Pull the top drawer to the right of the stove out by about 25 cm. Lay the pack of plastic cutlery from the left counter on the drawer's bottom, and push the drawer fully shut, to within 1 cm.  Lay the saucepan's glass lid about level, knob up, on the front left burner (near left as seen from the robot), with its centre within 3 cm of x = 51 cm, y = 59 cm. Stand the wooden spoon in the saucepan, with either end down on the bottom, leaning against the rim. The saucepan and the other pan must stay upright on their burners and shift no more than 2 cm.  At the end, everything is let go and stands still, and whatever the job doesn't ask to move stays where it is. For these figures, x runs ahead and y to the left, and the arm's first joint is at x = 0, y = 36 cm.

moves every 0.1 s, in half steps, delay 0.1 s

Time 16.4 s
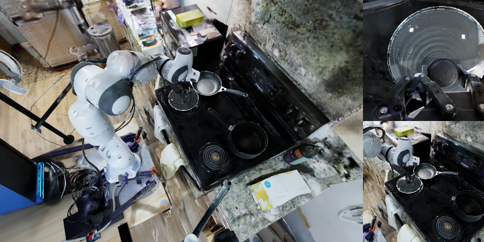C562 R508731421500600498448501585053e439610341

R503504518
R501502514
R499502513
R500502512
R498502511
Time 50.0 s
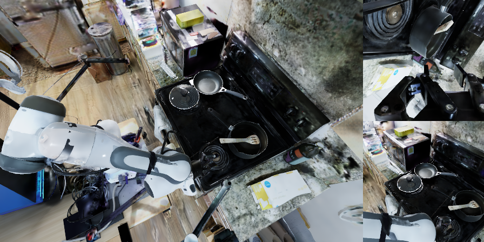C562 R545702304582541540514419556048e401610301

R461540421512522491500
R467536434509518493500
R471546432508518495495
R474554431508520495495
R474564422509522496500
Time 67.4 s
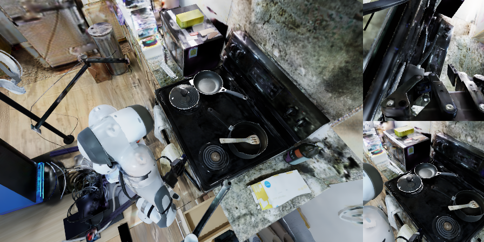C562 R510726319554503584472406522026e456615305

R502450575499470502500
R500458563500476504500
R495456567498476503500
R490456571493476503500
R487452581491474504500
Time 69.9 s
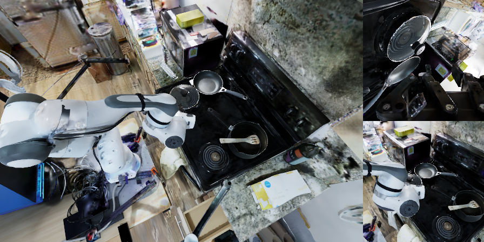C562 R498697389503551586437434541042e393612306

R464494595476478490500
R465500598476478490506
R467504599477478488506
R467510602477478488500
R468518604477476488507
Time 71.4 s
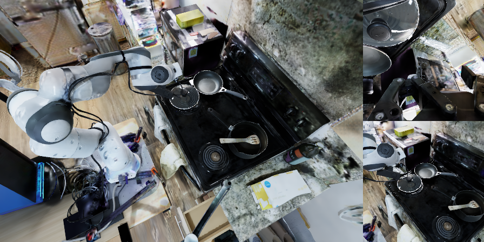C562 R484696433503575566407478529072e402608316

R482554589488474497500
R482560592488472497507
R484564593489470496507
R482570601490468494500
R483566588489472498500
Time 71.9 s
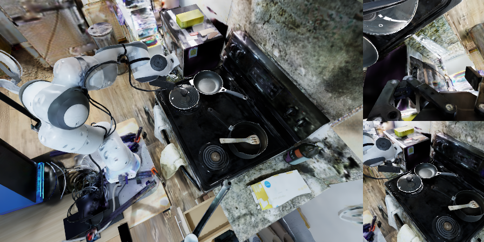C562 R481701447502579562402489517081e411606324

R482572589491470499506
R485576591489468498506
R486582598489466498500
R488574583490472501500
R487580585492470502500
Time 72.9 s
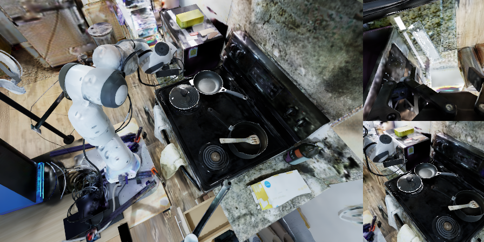C562 R477714473495583555401504486087e434610344

R490600583487466502500
R493594570488472505500
R495594560487476506500
R497590547487478506500
R497586540487478506500
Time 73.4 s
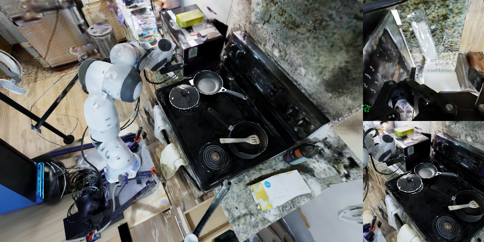C562 R476722485491585553405508471087e444616354

R495584532487480506500
R495580525486480508500
R494578518484482507500
R495574513484484507500
R494574510484484507500
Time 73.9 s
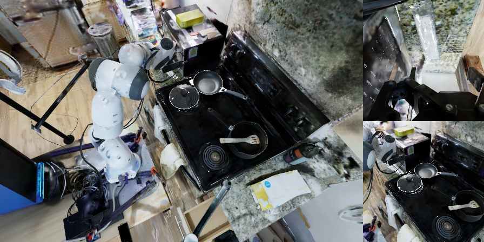C562 R476726491489585551407510464087e448621360

R493574508484486507500
R494574506483486509500
R495572501483488509500
R495568497485490510500
R495564492486490508500
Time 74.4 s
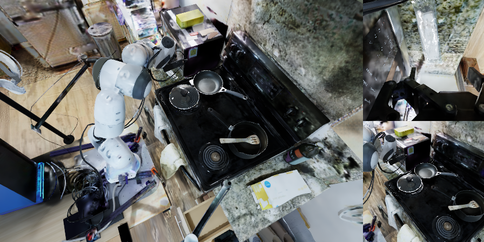C562 R476728494488586550409511460087e450623362

R494564490486492508500
R494562487486492508500
R494562487486492508500
R494556490486494508500
R494544494490496506500
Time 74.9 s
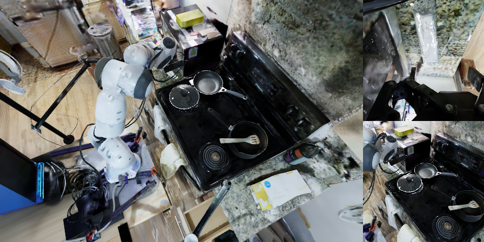C562 R476731494486587547410508458087e451625364

R496526500495498504500
R496508500
R497496498
R498490496
R498490496
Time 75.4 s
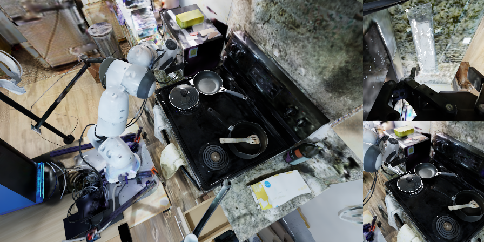C562 R476737494483588544410505456087e453628366

R497494493
R497494493
R497494493
R497496493
R497496493
R495498492
R495500492
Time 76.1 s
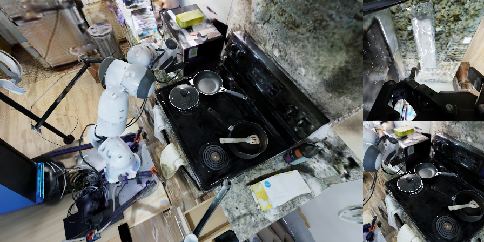C562 R476736494483588545410505456087e453627366

R497502493
R498502496
hold
hold
hold
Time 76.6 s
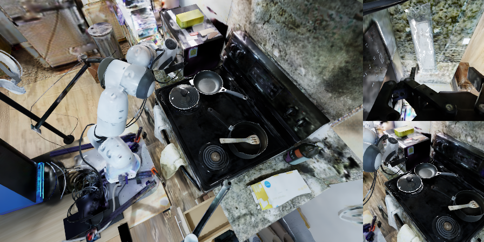C562 R475736493483588544410505456087e452627366

hold
R500526512498500499500
R499556521495500497500
R499578530491500495500
R500598542487500490500
R504602556484502488500
R507590562487502487500
R510578562487502487500
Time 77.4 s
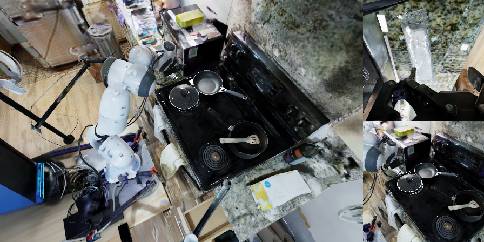C562 R473747494485591538411504455087e452632371

R511566556486502489500
R514558548487502490500
R514550543487502490500
R514546536491502492500
R512542530492502493500
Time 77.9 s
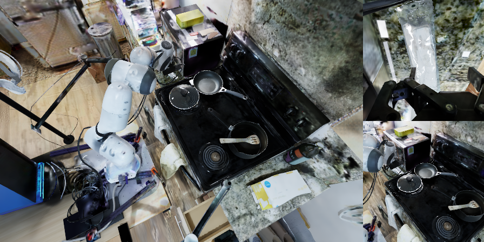C562 R472755500488594532411504455087e451640379

R511542528494500494500
R512540523496500495500
R512538523497500493500
R510538522497500493500
R510532522497500493500
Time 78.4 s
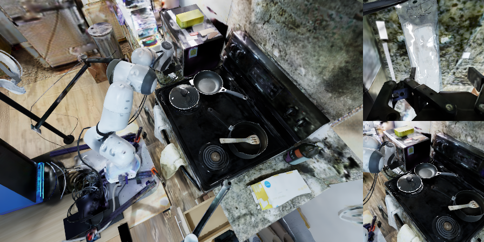C562 R472759502488594531411504455087e451643382

R509528520497500493500
R509524520497500493500
R510522518497500493500
R510522518497500493500
R511522516497500493500
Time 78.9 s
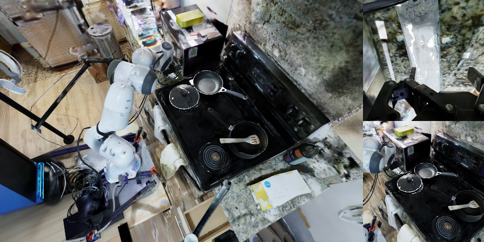C562 R472760503488594531411504455087e451644383

R508520514497502493500
R505514512
R502506508
R502498504
R503496499
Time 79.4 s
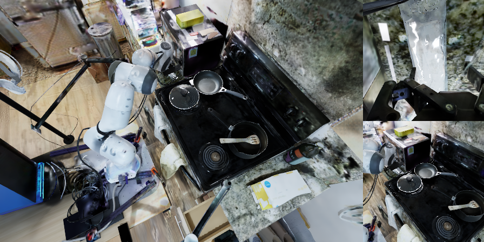C562 R473763505491595530411506455087e450647385

R502494497
R500496496
R499498495
R499498495
R499498495
R499498495
R499498495
R499498495
R493498491498496503493
R488498488497492505493
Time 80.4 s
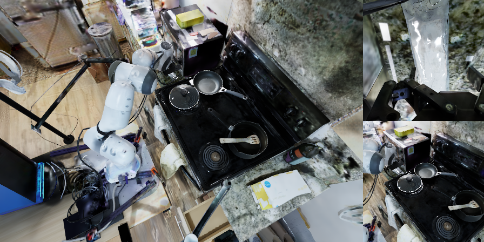C562 R473763505492595530411506455086e450648385

R485496486498490508488
R479498485498486508493
R476500486497484510487
R473504484497482510493
R478504487498486508460
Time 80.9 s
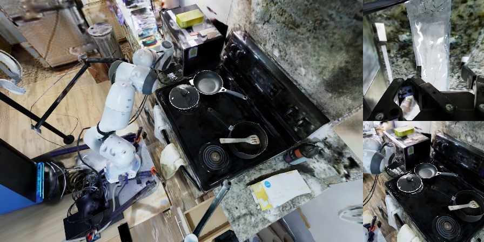C562 R472762503488595527413503452064e451647384

R480508490499488506460
R484510493499492506460
R482514491499492506460
R482516491499492506460
R482520491499492506466
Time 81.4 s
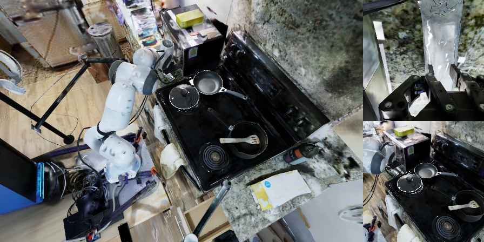C562 R471760503486595527414502450029e452646383

R489520496500496504475
R493522496501498503484
R496522495501498503494
R498520496
R497520498
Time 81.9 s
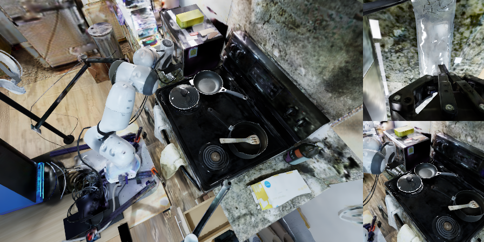C562 R470760502485595526415501447000e452646383

R497520498
R497520498
R497520498
R497520498
R497520498
R498494492
R499468486
R507442472506502506500
R516416461509502508500
R527394451514504508500
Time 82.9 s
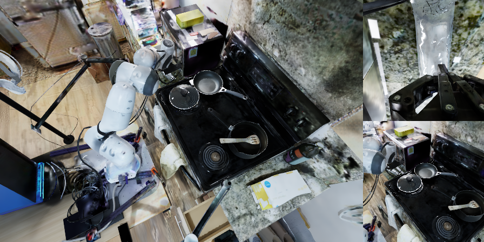C562 R470759501483595526415499447000e453644382

R534378446516504507500
R524402456514504504500
R511430469509502501500
R499458483505502499500
R491474495
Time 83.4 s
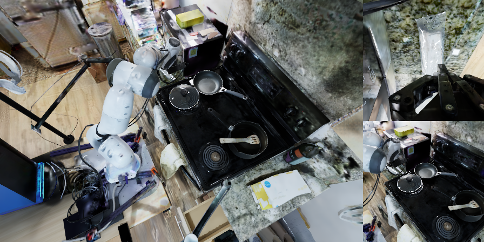C562 R476746494479593531414498449000e455635373

R493476500
R500474504507502497500
R504474505507502497500
R505478503507502497500
R503488502
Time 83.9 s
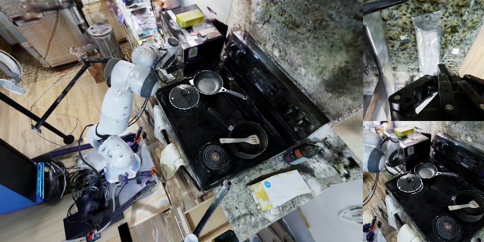C562 R474744493479592532414499449000e454633371

hold
R503504499
R502506501
R502504501
R502502504
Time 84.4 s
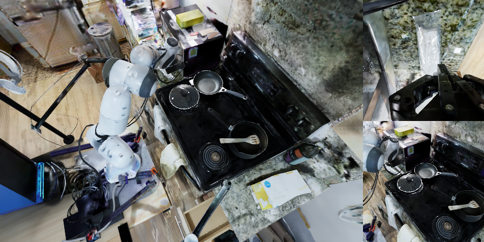C562 R474743493480592534414500449000e454632370

R502502504
R500502504
R500502504
R500502504
R500502504
R501516505498502499540
R503532507494502499540
R505548508492504498540
R508558510491506495540
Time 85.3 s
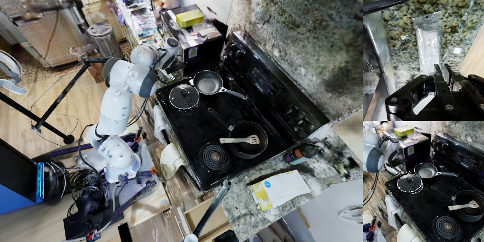C562 R474744493480592533414500449016e454632371

R513562513491508492540
R517562515489510491540
R515560518489510491540
R514558520489508491540
R513554522492506490533
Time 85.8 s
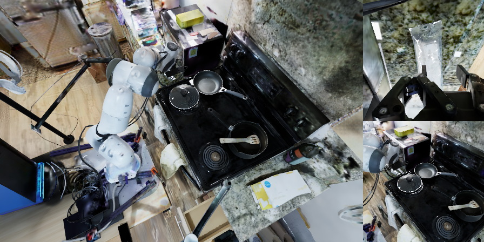C562 R474754493481594530413498451059e454637375

R512554523493506491524
R510546522495506492516
R508540521497504493507
R510528518497504493500
R512518514497504493500
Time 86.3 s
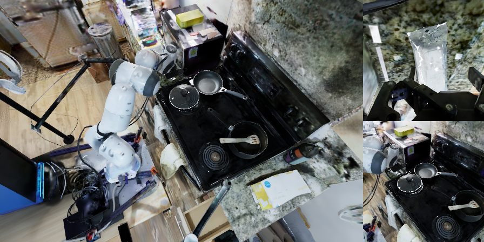C562 R474762494483594529412498452088e455641379

R505510508497504493500
R495506501497504493500
R486506496497504493500
R477508491494504494500
R474506485494504494500
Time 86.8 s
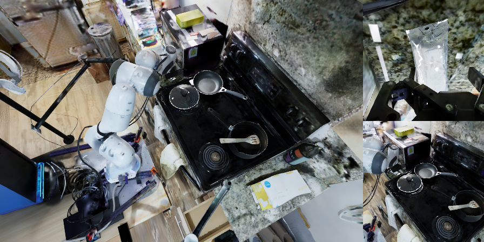C562 R472763495483594529412499452088e455642379

R473504479494504494500
R479504476494504494500
R487504476494504494500
R497502486494504494500
R505500496494504494500
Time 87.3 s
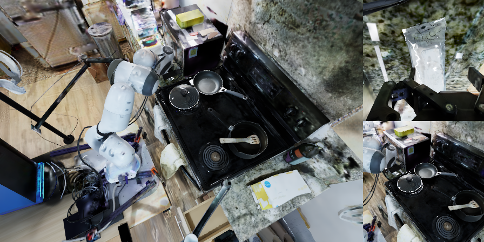C562 R469763495483594530412499452088e453641380

R509498505493504496500
R512498514494506494500
R511498521494504494500
R509500524493504496500
R507506523493504496500
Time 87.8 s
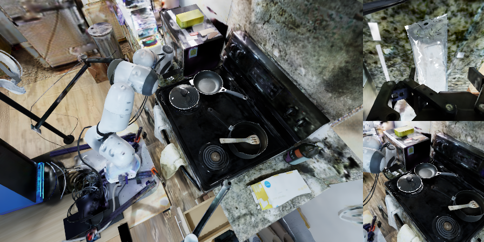C562 R469761497484594531411500453088e453642380

R506510522490502497500
R507512520490502497500
R507512523490502497500
R509512517491502495500
R507512511491502495500
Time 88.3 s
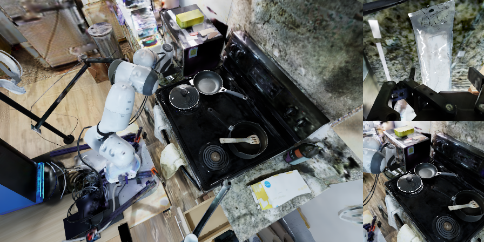C562 R469761500484594531411500453088e453643381

R509512505491502495500
R508510502490504497500
R509508501490504497500
R506506501492502498500
R503506502
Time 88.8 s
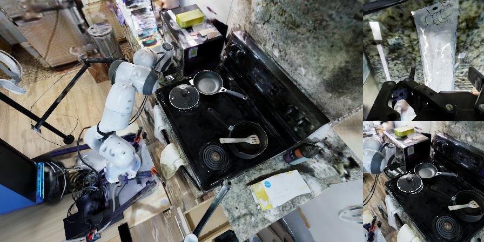C562 R470762501485595529411500454088e452645382

R502504501
hold
hold
hold
hold
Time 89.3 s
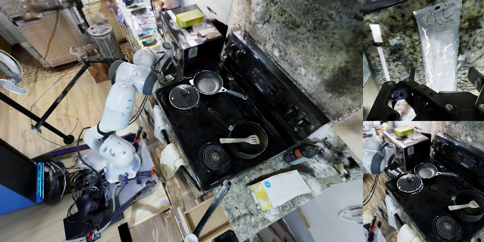C562 R470763502486595527411500454088e452646383

hold
R497498498500492500494
R496498500500482500494
R493496500500474500489
R491496504502468501493
R492498505503474502495
R494500506505482503500
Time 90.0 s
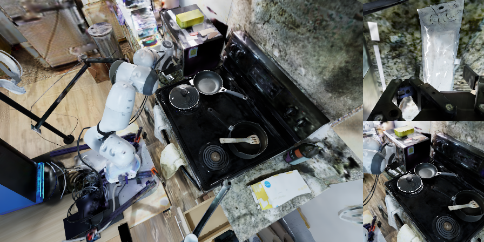C562 R470763501485596524416500446075e452646383

R497500505505488503500
R497500505503492502500
R495498504503492502500
R495498504502494504500
R496498502502494504500
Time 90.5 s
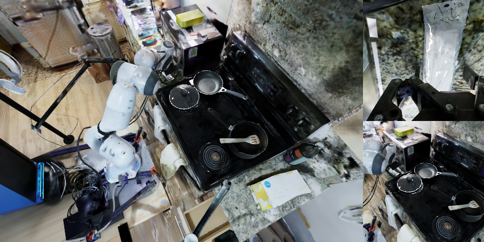C562 R469763501483596524418500443075e453647384

hold
hold
hold
hold
hold
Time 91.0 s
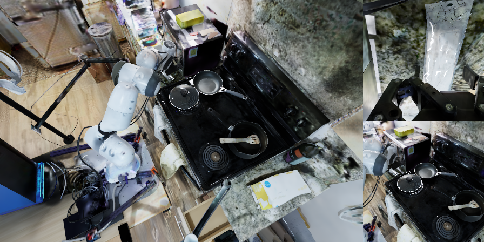C562 R469762502482595525419500441075e454648383

hold
hold
hold
R500500500500502500460
R500500500500502500460
R500500500500502500460
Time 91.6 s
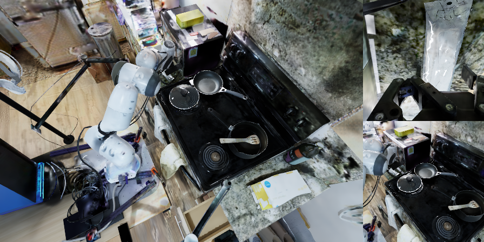C562 R469762502481595525419500441062e454648383

R500500500500502500460
R499502497500502500460
R498506496500502500460
R498504496500502500460
R498504496500502500460
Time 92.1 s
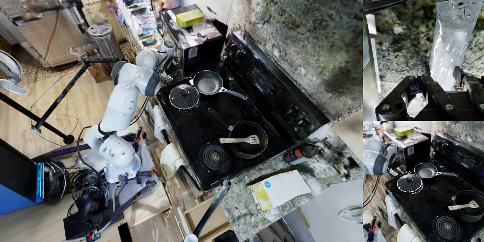C562 R469762502481595525419500441044e454648383

R498504496
R498504496
R498504496
R498504496
R498504496
R498504496
R498504496
R498504496
R499504495
R499504495
R499504495
R499504495
R499504495
R499504495
R499504495
R499504495
R499504495
R499504495498500499523
R499504495498500499523
R499504495498498499523
